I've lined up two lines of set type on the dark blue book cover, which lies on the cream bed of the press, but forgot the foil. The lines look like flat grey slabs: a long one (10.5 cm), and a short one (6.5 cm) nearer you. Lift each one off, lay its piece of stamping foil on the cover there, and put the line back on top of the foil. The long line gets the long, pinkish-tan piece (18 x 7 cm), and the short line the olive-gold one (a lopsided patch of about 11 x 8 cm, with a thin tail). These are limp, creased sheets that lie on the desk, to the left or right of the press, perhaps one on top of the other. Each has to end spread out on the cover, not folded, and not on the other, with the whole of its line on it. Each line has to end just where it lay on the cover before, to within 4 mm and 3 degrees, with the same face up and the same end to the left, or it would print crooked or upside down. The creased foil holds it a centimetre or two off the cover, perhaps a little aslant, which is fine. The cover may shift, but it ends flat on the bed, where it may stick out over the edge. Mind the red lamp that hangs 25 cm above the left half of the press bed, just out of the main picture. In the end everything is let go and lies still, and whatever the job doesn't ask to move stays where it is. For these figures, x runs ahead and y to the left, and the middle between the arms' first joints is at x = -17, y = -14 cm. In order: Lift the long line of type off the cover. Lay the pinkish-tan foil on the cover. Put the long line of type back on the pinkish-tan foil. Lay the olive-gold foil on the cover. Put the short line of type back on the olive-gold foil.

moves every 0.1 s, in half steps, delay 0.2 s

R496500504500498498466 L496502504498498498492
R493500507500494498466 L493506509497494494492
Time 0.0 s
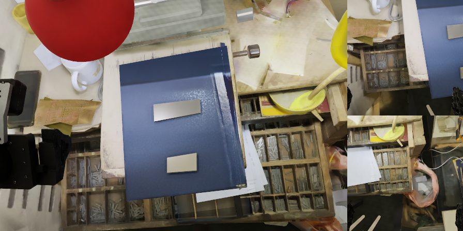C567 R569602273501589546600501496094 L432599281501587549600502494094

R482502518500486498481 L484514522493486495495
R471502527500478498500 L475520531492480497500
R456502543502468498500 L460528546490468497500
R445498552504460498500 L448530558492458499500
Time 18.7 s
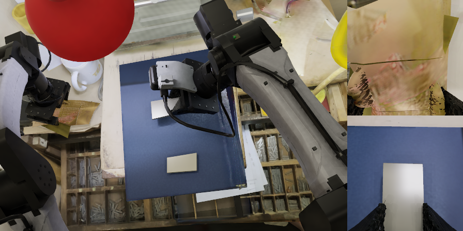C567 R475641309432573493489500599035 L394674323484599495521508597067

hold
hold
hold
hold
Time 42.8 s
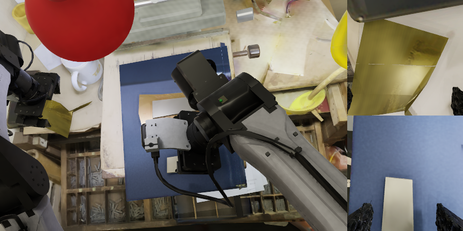C567 R478642282452587490491506599059 L390670324492600501516500599093

R502482500513502505500
R504484498513502505500
R504482500511502505500
R502476500513502505500
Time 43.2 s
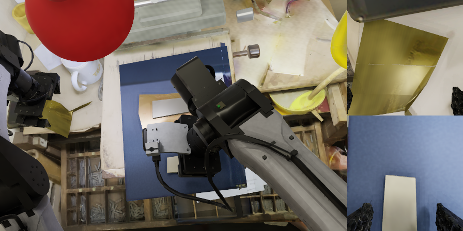C567 R479645281453588491491506599059 L390670324492600501516500599093

R500470502513502507500
R500470502511502507500
R502470502511502507500
R502470502511504507500
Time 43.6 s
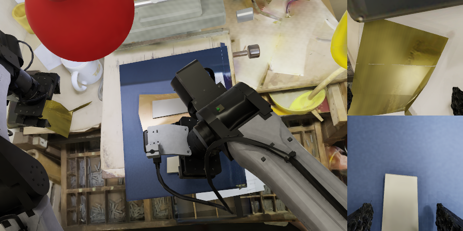C567 R479646281454588491491505599059 L390670324492600501516500599093

R502472502509504507500
R500480502507502505500
R498494504
R500506502
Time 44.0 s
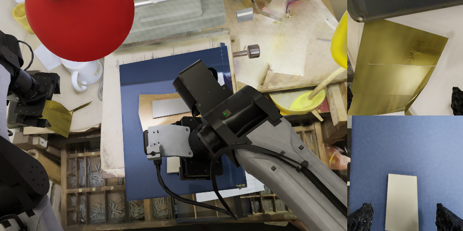C567 R479642281452587496492501600059 L390670324492600501516500599093

R502508500
R502508500
R502506500
hold
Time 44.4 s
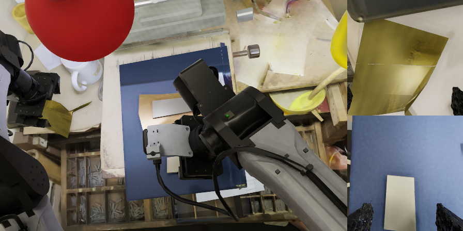C567 R479641281451587497492499600059 L390670324492600501516500599093

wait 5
L497504494500502500500
L497508488500504500500
R500504498 L497514490
R500506496 L490506501506504501500
R499512494 L485488514513504505500
